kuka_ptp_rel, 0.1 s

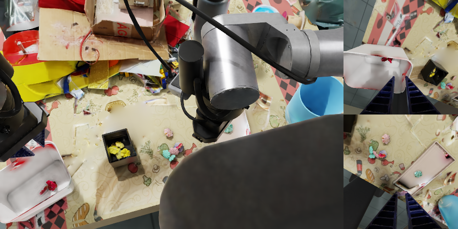R joints -74 -48 64 -112 -79 93 -48, 306 -110 117, 0 0 -100, 61 -79 0, 17. L joints -66 73 -53 -106 89 89 11, 356 253 156, 0 0 -100, 50 -86 0, 23. Camera 101 46 836, 34 -10 -93, -27 -96 0

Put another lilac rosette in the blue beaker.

R: PTP_REL {A1 -0.26, A2 -5.62, A3 -1.03, A4 -2.00, A5 -2.85, A6 -0.53, A7 -2.85}
R: GRIP(0.0)
L: GRIP(22.3)
